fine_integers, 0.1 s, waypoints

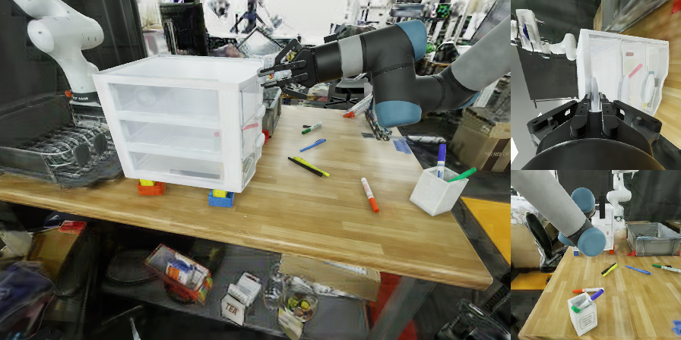R 649 269 289, 55 78 -29, -17 -24 -96, 15. Camera 126 536 423, 76 -35 -55, -41 -91 1
64928,26865,28893,-18000,5723,-4186,1473

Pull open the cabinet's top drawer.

63139,24173,28884,-18053,5702,-4172,0
